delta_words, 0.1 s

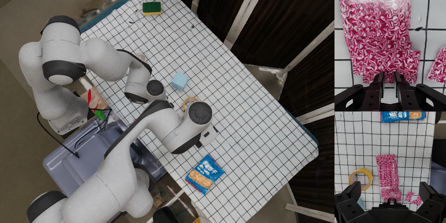R 96 1028 175, 0 100 3, -77 2 -64, 85. L -48 1321 340, 0 100 0, -78 0 -63, 15. Camera 1345, 0 97 23, 100 0 0

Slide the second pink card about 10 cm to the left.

L left 3 down 4 away 6 tipaway 0 close 1
